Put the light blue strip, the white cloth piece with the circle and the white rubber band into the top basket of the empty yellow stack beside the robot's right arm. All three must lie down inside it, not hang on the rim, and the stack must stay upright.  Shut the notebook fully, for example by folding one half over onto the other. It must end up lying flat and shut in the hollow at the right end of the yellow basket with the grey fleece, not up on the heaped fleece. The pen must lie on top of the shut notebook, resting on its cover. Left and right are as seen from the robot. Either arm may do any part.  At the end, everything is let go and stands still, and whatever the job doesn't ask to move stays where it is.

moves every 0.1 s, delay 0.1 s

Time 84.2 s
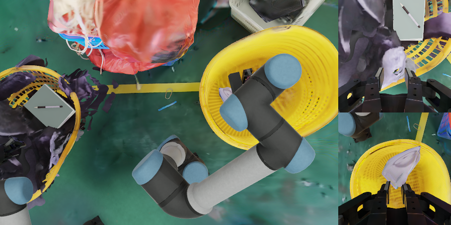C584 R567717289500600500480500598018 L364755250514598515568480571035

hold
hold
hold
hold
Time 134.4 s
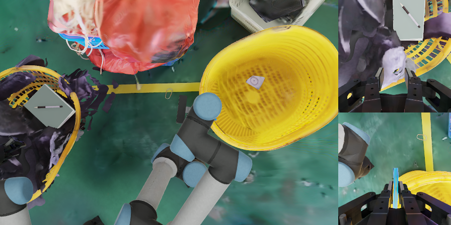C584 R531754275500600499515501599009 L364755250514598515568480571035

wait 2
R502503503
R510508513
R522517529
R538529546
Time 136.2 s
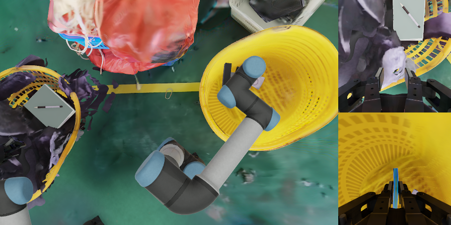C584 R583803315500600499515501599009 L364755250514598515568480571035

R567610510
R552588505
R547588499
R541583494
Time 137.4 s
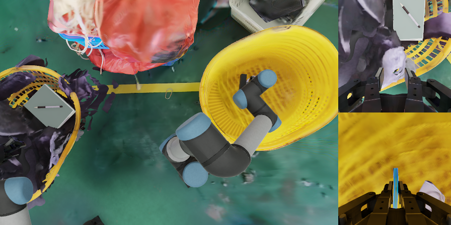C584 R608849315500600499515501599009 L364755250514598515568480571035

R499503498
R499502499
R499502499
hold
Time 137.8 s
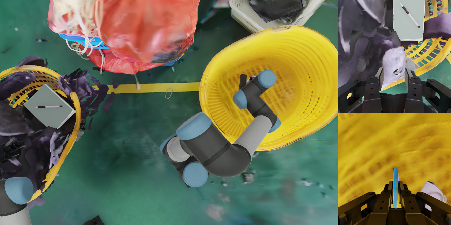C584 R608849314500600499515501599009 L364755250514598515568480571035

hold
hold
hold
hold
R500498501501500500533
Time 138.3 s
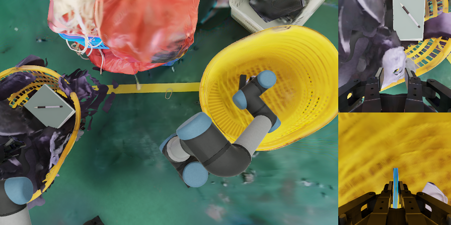C584 R608850314500600499515501599009 L364755250514598515568480571035

R500498501501500500533
R499491501501500500533
R499483500501500500533
R493468500501495498530
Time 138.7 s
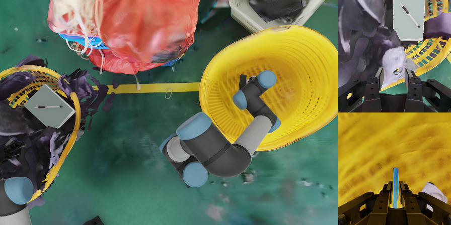C584 R608849314499600499515501599027 L364755250514598515568480571035

R488455500502490496515
R481439501504484494500
R475426502505480492500
R471418502506477491500
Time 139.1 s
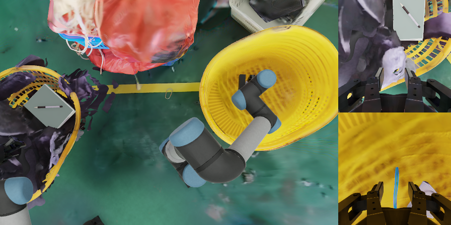C584 R605838314502600501506498600042 L364755250514598515568480571035

R468413501506476491500
R474432501504481493500
R471432501504480493500
R468431501505479492500
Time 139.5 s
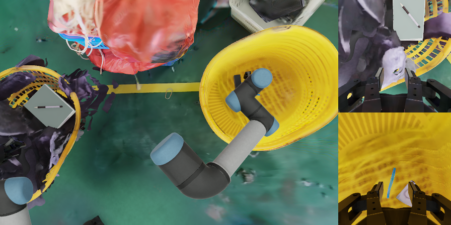C584 R598820314508599506488495599042 L364755250514598515568480571035

R461427501505477491500
R455422501506475491500
R463439501505481493500
R458440501505480493500
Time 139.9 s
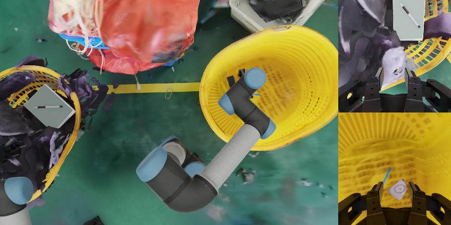C584 R589803315513598512469492595042 L364755250514598515568480571035

R453440501505479492500
R444438501506477491500
R437436501506475491500
R449450501505481493500
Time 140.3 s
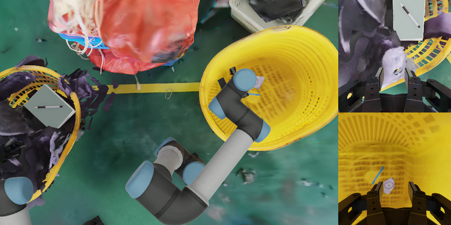C584 R578790315517597519453491588042 L364755250514598515568480571035

R446451500505480493500
R442451500505480492500
R435448500505478492500
R429445500506476491500
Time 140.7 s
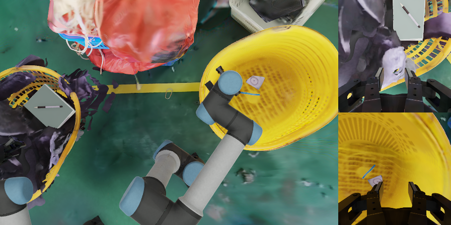C584 R564779316519595525438491578042 L364755250514598515568480571035

R443456500505481493500
R447459500505482493500
R451462499504484494500
R463471499503488495500
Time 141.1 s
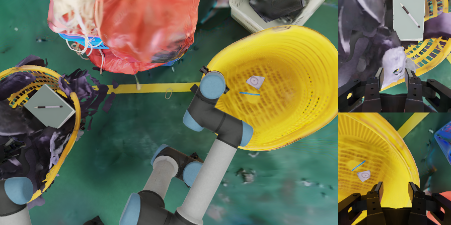C584 R550768316520593532426493567042 L364755250514598515568480571035

R474478499502491497500
R484486499501495498500
R492491500501497499500
R495494500
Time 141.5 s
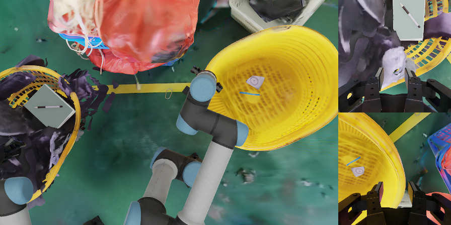C584 R545764316520592535421494561042 L364755250514598515568480571035

R497496500
R498497500
R499498500
hold
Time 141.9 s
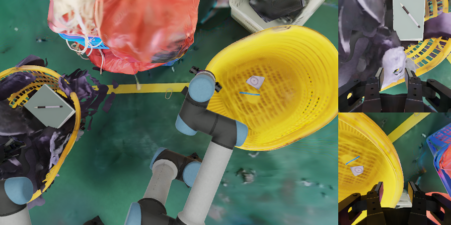C584 R544763316520591535421494561042 L364755250514598515568480571035

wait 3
R496505500
R483517500500498499500
R463534499500495498500
R440555495500492497500
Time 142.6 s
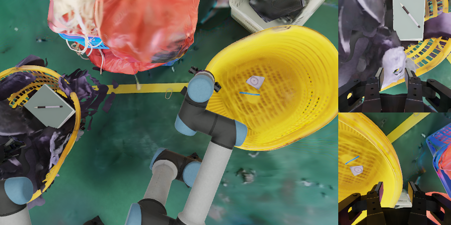C584 R542765316520591536420494560042 L364755250514598515568480571035

R418574487500489496500
R402589476501486495500
R420573477501489496500
R417579465502488495500
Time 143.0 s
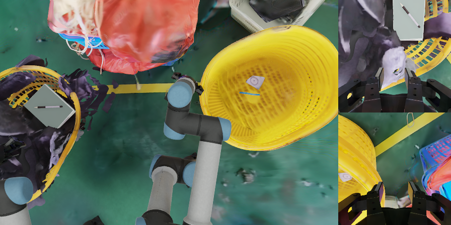C584 R522782314520590538415497552042 L364755250514598515568480571035

R418581453503487495500
R418584441504486495500
R437567450504489496500
R445562447504489497500
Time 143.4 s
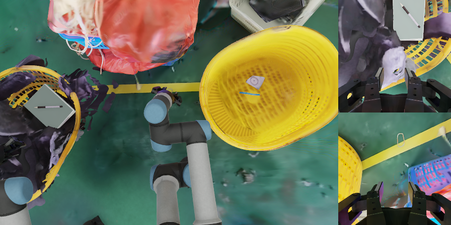C584 R502800304519589542409499542042 L364755250514598515568480571035

R457553450504491498500
R467543458503492498500
R478530469502495499500
R488519480501497499500
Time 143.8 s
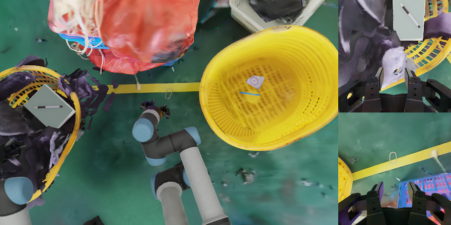C584 R492811294518587546407500535042 L364755250514598515568480571035

R494511489
R498507494
R499504497
R500503498
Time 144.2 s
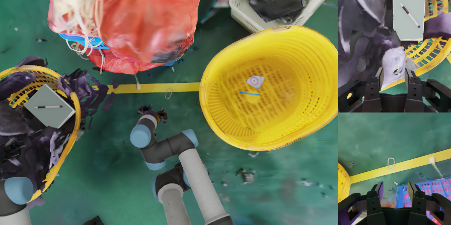C584 R491813291517587547406500534042 L364755250514598515568480571035

R500503498
R500502499
hold
hold
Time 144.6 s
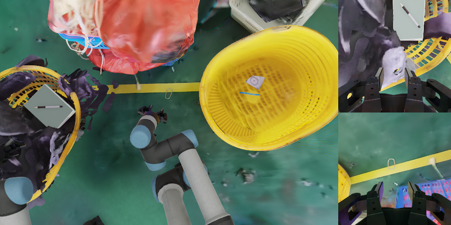C584 R491814291517587547406500534042 L364755250514598515568480571035

hold
R500502503
R500508509
R501517519
R502529530
R505541540
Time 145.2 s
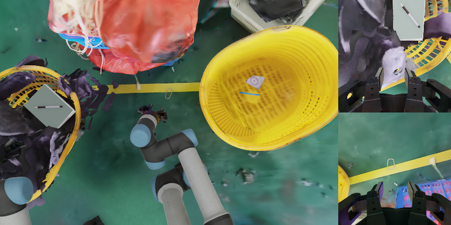C584 R491817293517587547406500534042 L364755250514598515568480571035

R508552547
R513562550
R518569549
R522573546
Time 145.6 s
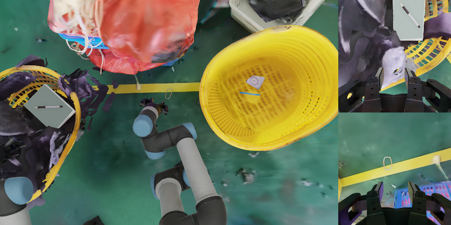C584 R493829305517587547406500534042 L364755250514598515568480571035

R526573540
R528571533
R529566526
R527558519
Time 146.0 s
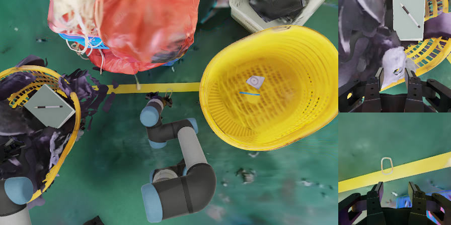C584 R499847314517587547406500534042 L364755250514598515568480571035

R523547513
R518534508
R512522505
R507513502
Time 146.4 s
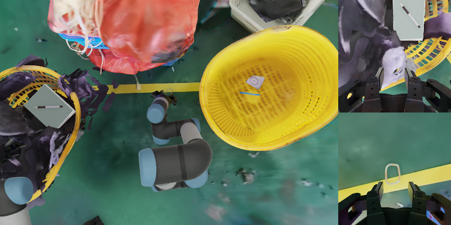C584 R504857317517587547406500534042 L364755250514598515568480571035

R504507501
R502503501
R502502501
hold
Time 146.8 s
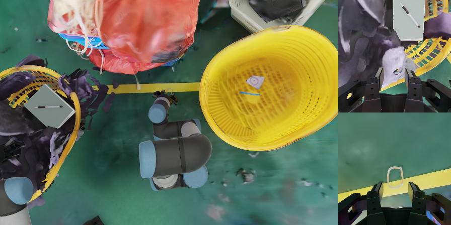C584 R505859317517587547406500534042 L364755250514598515568480571035

hold
hold
hold
hold
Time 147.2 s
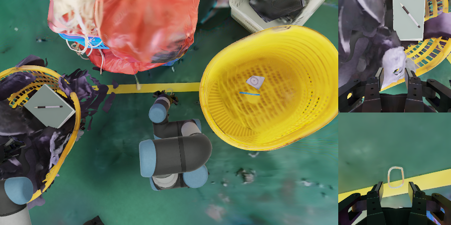C584 R505859317517587547406500534042 L364755250514598515568480571035

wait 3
R499501500
R500502501
R500503501
R500504501
R500503501
R500503501
R500503501
